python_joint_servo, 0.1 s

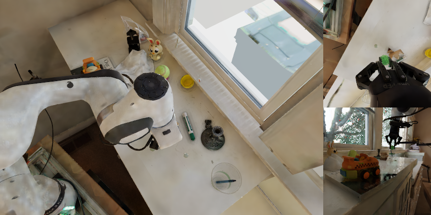R joints -12 -21 -14 -144 -6 128 48, 400 -201 107, 8 -4 -100, 93 36 6, 29. Camera 203 -356 811, 35 29 -89, 65 -76 1
arm.servo_j([-0.217, -0.372, -0.242, -2.506, -0.106, 2.243, 0.832])
arm.gripper.move(0.029)

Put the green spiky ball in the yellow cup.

arm.servo_j([-0.178, -0.375, -0.206, -2.444, -0.144, 2.229, 0.761])
arm.gripper.move(0.000)
